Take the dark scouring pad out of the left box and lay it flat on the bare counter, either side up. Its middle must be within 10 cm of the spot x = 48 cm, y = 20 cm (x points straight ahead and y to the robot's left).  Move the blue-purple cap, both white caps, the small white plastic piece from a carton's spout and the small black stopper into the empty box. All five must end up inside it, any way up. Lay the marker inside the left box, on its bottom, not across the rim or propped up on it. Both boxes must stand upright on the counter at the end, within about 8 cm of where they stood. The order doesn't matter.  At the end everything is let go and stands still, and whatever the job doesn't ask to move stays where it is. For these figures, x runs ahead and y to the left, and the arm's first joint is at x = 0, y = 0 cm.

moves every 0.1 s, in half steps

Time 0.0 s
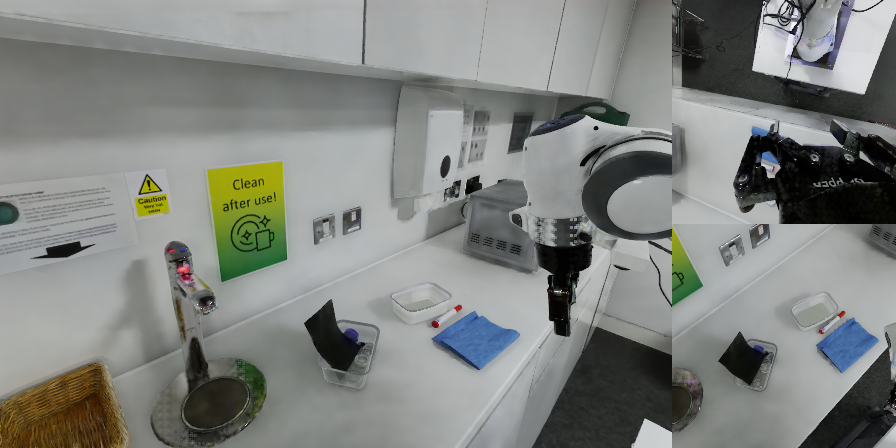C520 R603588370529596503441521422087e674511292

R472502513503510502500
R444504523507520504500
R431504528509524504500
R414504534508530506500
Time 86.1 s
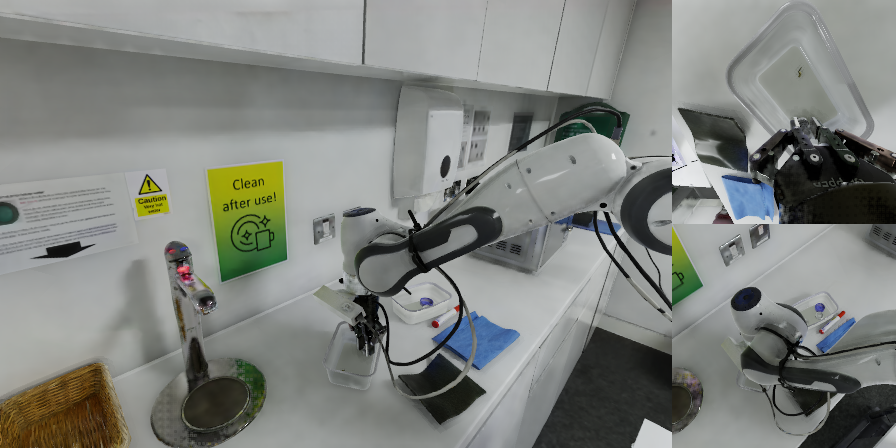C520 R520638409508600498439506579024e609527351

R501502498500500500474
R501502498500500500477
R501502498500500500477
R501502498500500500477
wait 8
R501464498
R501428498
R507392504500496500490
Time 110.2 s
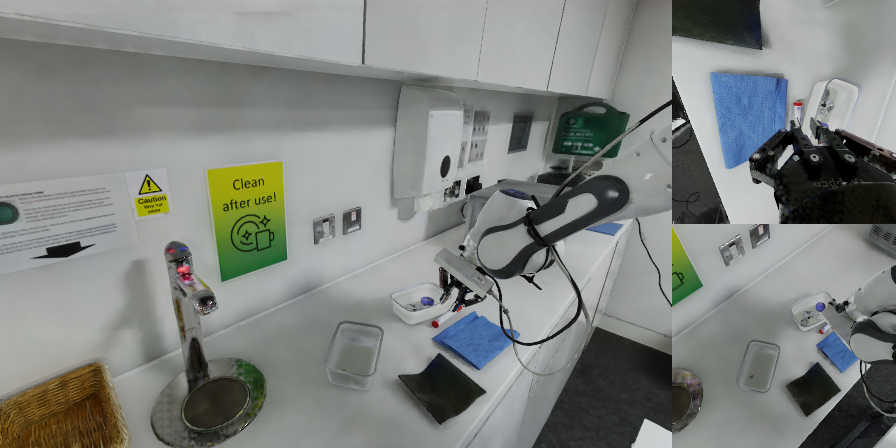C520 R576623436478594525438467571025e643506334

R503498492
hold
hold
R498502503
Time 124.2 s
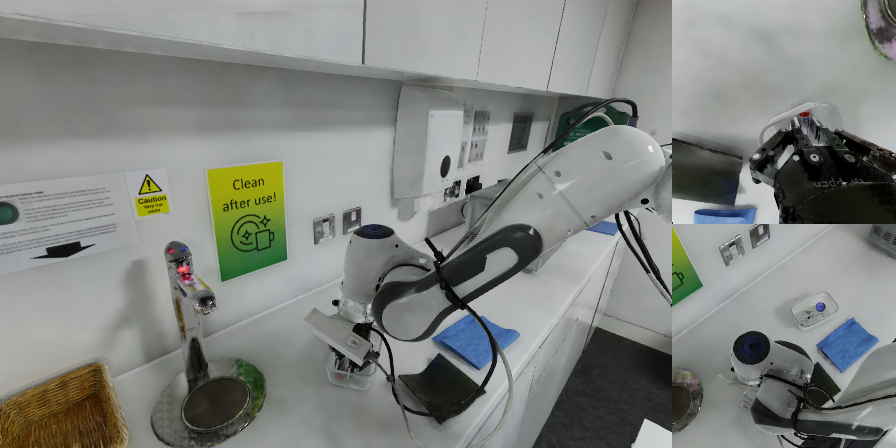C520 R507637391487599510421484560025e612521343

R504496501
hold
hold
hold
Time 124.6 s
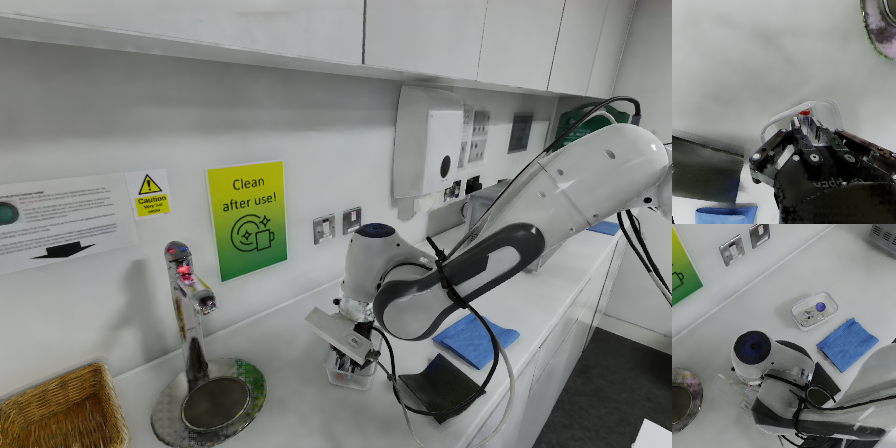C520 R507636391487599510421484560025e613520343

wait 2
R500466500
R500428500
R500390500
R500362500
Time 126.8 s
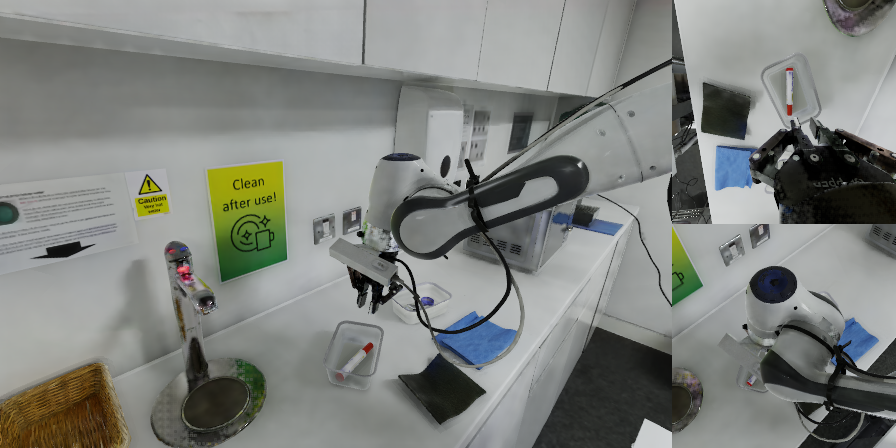C520 R519606406488598513422483561025e626512338

R491494496492496502500
R491494496492496502500
R491494499494496501500
R493498500
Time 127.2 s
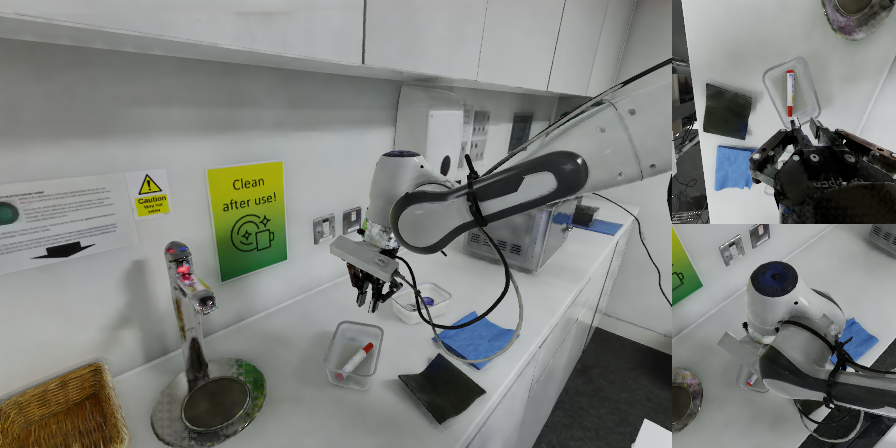C520 R519605405487599510422484560025e626512338

R493502500
R493506500
R493506500
R494506501
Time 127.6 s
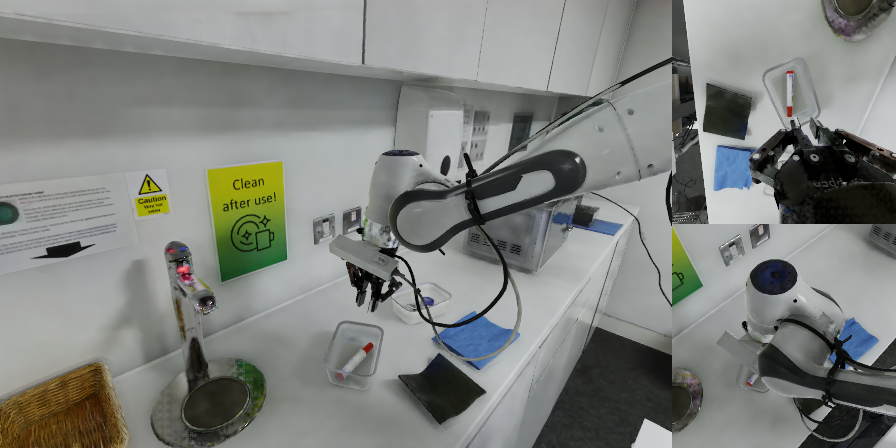C520 R518605405487599510421484560025e626512338

R496504499
hold
hold
hold
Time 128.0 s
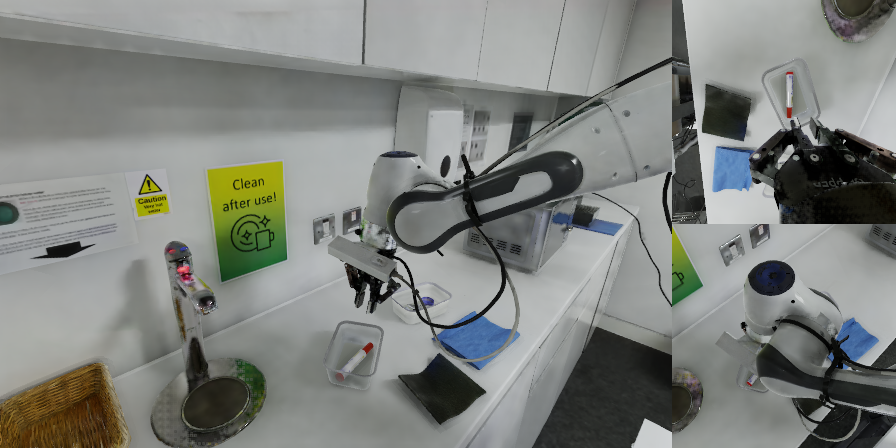C520 R518606405487599509421484559025e625513339

hold
hold
hold
hold
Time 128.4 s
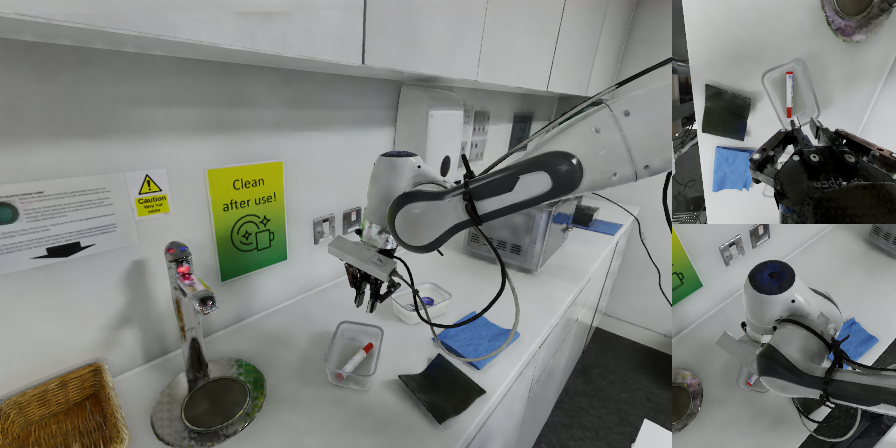C520 R518605405487599509421484560025e625513339

hold
hold
hold
hold
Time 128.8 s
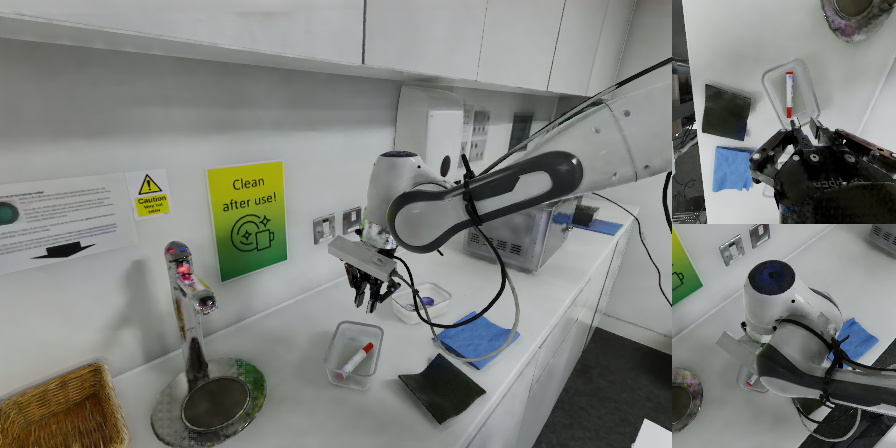C520 R518605405487599509421484559025e625513339

hold
hold
hold
hold
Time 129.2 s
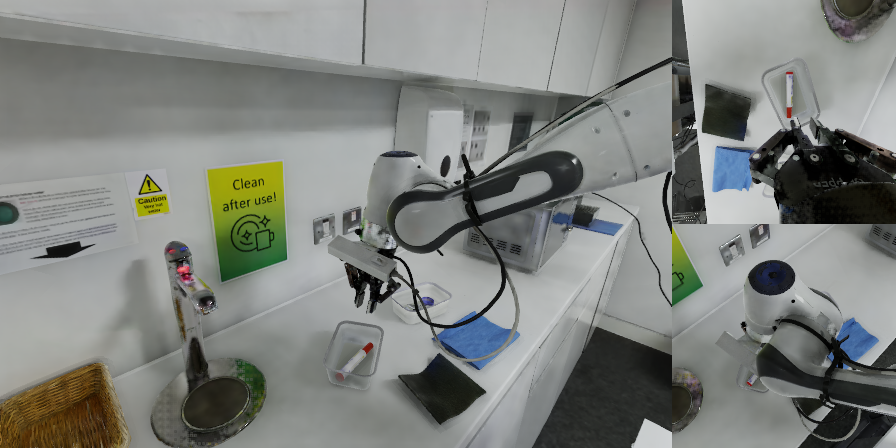C520 R518605405487599509421484559025e625513339

done
